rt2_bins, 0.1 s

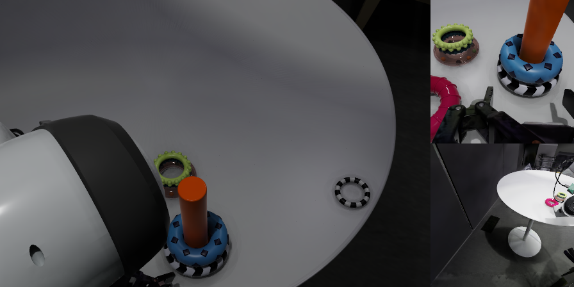R 455 -75 40, 24 -81 -54, -96 -29 1, 88. Camera 11 -14 950, 55 -19 -81, -33 -94 0

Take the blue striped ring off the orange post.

0 128 126 126 129 128 128 0
